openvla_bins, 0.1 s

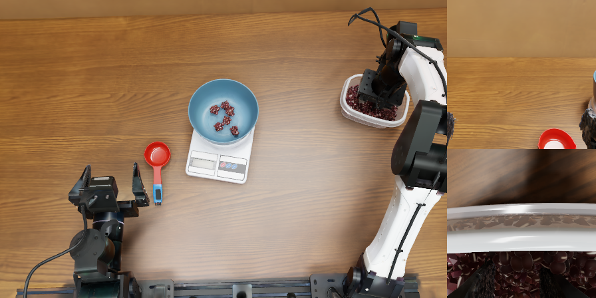R 372 -122 966, 0 28 96, 94 33 -9, 29. L -225 44 758, -6 -90 44, 100 -5 2, 94. Camera 913, -1 -33 -94

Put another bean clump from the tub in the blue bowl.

128 128 128 127 128 128 63 128 128 128 128 128 128 255
